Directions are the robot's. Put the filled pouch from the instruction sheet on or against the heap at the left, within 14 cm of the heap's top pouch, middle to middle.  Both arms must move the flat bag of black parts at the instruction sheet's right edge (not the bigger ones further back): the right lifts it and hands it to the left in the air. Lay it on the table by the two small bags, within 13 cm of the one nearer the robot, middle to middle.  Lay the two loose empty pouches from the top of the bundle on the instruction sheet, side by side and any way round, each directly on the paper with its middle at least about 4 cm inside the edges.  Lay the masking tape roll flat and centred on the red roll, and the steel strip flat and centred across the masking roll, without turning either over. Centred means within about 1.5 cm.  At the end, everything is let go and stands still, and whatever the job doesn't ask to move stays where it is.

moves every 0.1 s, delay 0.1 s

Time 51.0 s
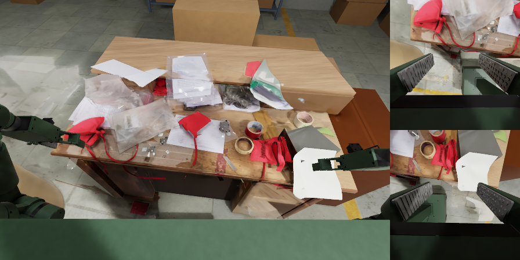C554 R612646318502595532600499498087e618634270 L395646342501596529600499499087e389630286 E500554

B518507497
B518507497
B518507496
B518506496
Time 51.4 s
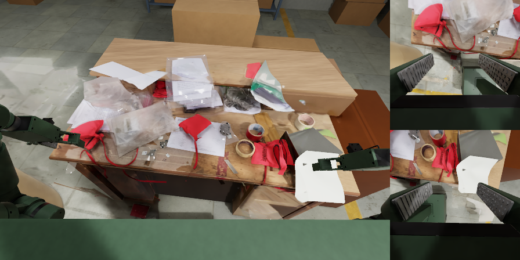C554 R611640313501595532600499502087e618628265 L394639329500596529600499503087e390623273 E500554

B518506496
B518506496
B519507496
B519507496
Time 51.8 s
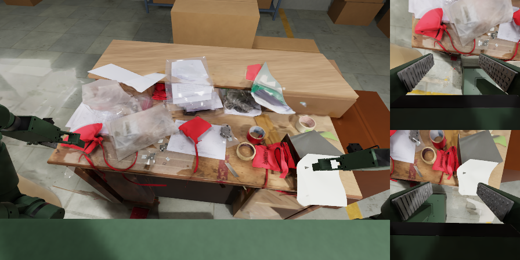C555 R606645314502595532600499499087e611633265 L389644337501596529600499500087e383628281 E500554

B519507496
B518507496
B518506496
B518506497
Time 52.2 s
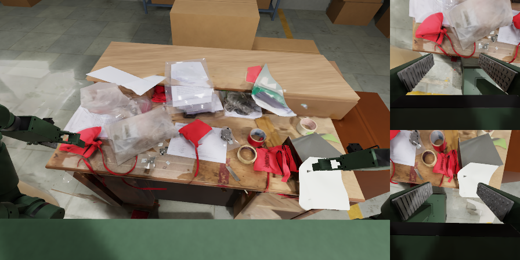C554 R608645315501595532600499501087e614633266 L390644333501596529600499502087e385628277 E500554

B518506497
B518507496
B518507496
B518507496
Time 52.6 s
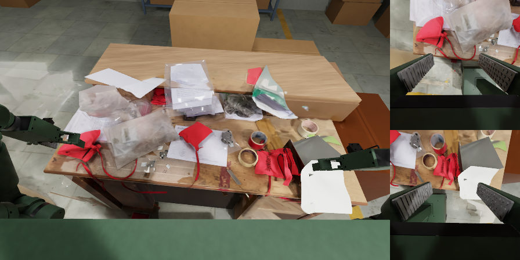C554 R606643321501595532600499500087e612631272 L389642341501596529600499501087e384626285 E500554

B519507496
B519507496
B519507496
B518506496
